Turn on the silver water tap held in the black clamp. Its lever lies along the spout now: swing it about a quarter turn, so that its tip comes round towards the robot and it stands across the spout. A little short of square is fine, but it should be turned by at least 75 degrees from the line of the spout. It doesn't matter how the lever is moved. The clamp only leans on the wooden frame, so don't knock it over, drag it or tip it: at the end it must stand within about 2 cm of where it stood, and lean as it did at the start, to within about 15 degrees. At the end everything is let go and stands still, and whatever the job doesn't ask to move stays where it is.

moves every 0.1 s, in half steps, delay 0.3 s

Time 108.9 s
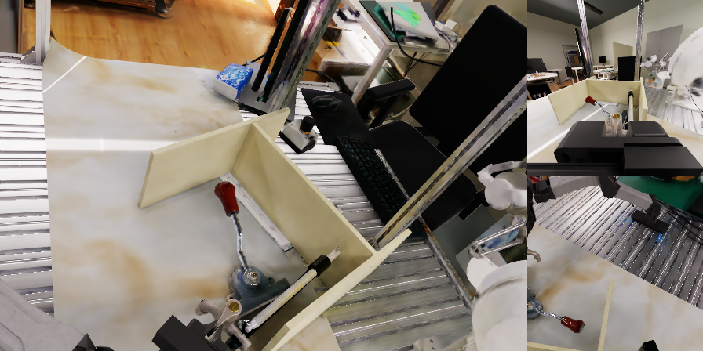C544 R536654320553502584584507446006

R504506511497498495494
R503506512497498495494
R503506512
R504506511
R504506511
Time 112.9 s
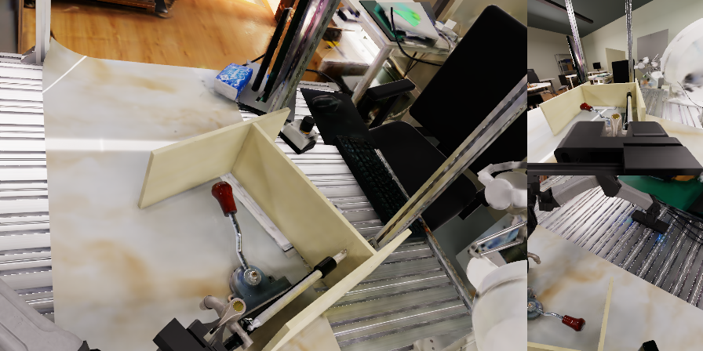C544 R538655322561497579579514440006

R507530465500518504494
R507532465500514504494
R507532465499514503494
R507532465500512504494
R506532468500512504494
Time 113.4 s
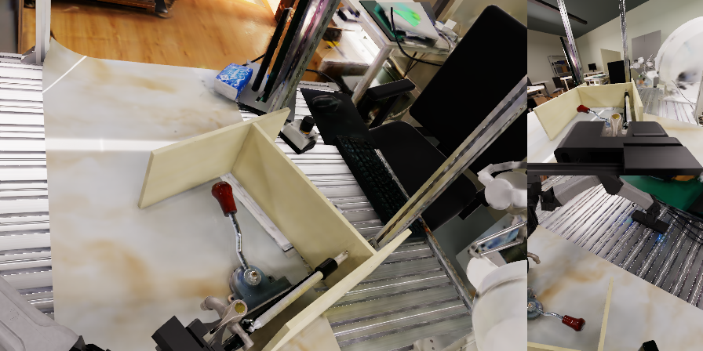C544 R538655322565497576575515436006

R503530475501508506494
R500530484502504508494
R496530486505502509494
R494530490505500509494
R493530492505498509494
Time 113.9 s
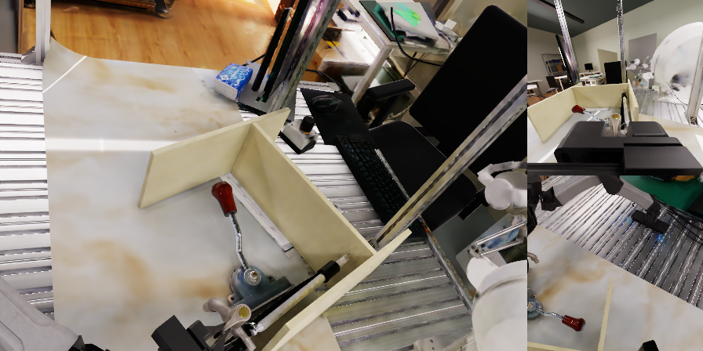C544 R540655320568496573573512433006

R493528492505498509494
R493528492505498509494
R493528492505500509494
R493528492504500507494
R494526494504498507494
R494526494502498508494
R496526493502498508494
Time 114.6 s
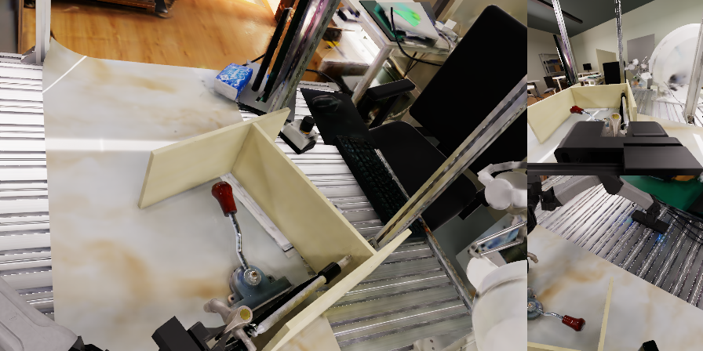C544 R540655320569496572572512432006

R496526493502498508494
R496524493502498508494
R496524493502498508494
R496524493502498508494
R494524494502498508494
R496524493502498508494
R496524493502498508494
R494524494502498508494
R493524497502500508494
R493524500502500508494
R489524504501500506494
R487524510500502507494
R485522514501502509494
R485522518502504511494
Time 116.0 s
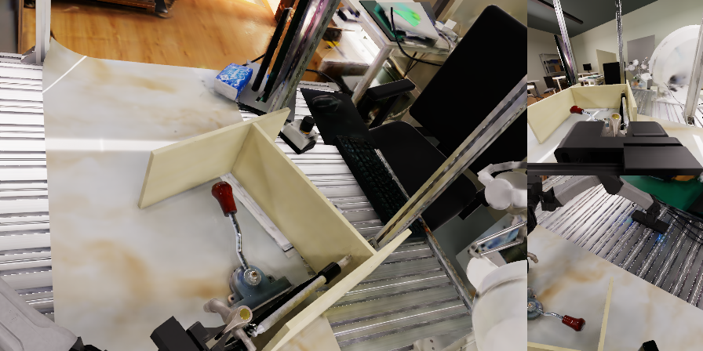C544 R540655320569496572572511432006

R488520519502506511494
R489518521503506512494
R493518519503508512495
R494518518503510512495
R497518518504512514495
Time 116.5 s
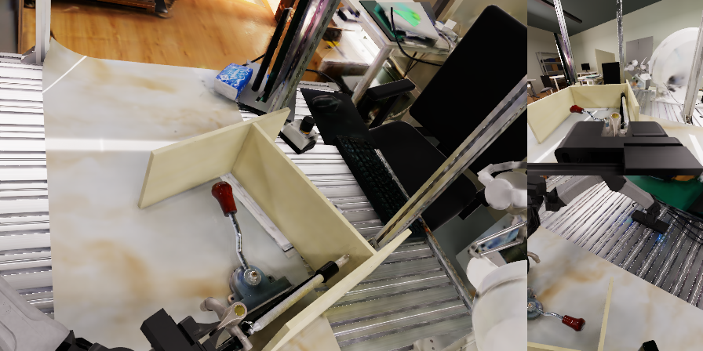C544 R538656321571496570570510430005

R499516517506514513495
R500516516507514515495
R504516514507516515495
R506514513508516516495
R506514513508518516495
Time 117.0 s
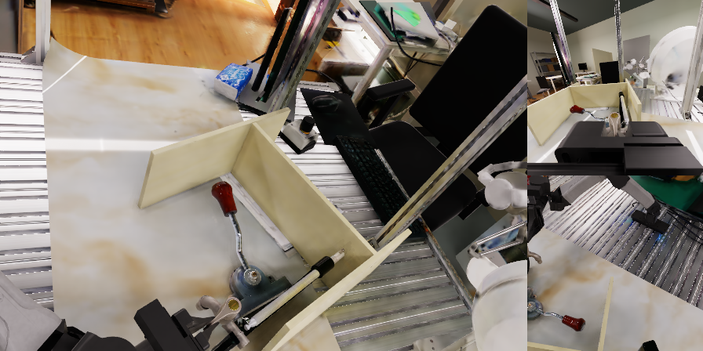C544 R535656323573497568568511427005

R506514513508518516495
R507516512508516516495
R506514510507514515495
R508514509507512515495
R508514509507510515495
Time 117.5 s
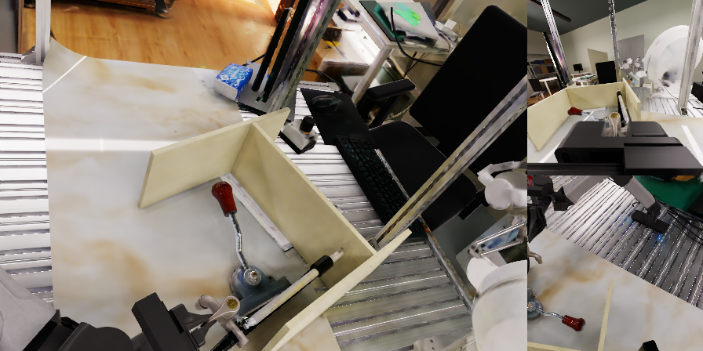C544 R535656323577498564563514424005

R508516509506510513495
R508514509506510513495
R508516509506510513495
R506516510504506511495
R506516510503504510495
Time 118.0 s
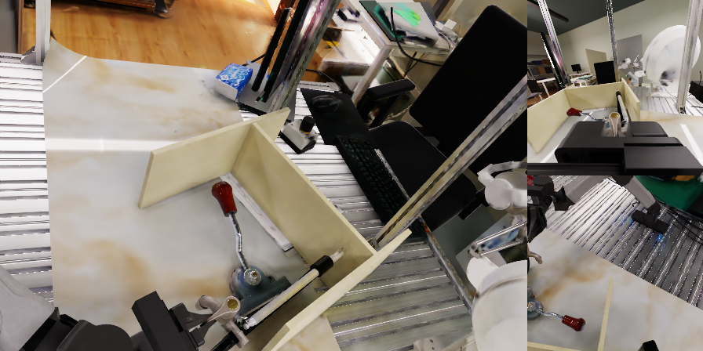C544 R535656323578498562562515423005

R503516510502500508495
R501516509501500506495
R501516509
R501516509
R499516510
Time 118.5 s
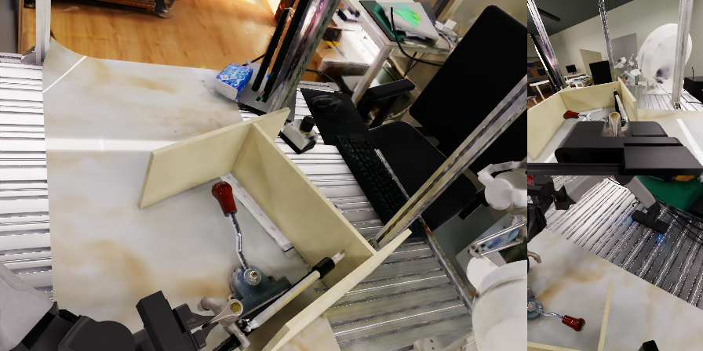C544 R535656323581500558557518420005

R499516510
R501514502501496506495
R502512496501496506495
R506510491502496508495
R510506489502494508495
R512504486501494506495
R513502483500494504495
